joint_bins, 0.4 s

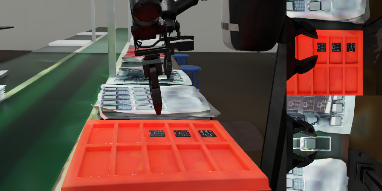R joints -66 -81 90 -112 51 -52 48, 273 -361 66, -1 0 -100, -8 100 0, 53. L joints -120 37 -157 -101 -12 -31 -34, 351 248 97, -15 -1 -99, -6 100 -1, 61. Camera 393 1088 397, 0 -96 -29, -100 -1 1

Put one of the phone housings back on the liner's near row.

128 146 135 115 119 156 148 111 128 128 128 128 128 128 128 172
